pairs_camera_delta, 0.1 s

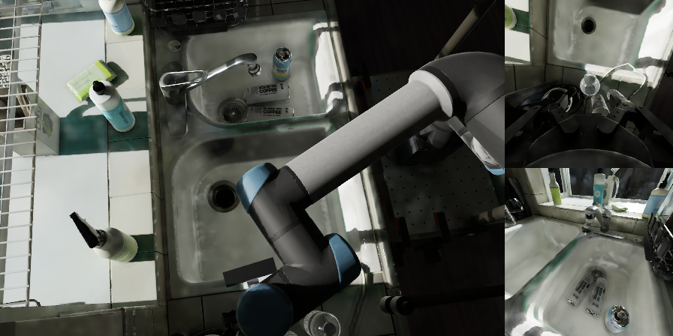R 14 284 821, -1 30 95, 96 -27 9, 85. Camera 1309, 0 -30 -95

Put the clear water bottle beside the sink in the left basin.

position x=+1 y=+3 z=+3 rotation rx=+0.1 ry=+0.4 rz=-0.8 grip=+1
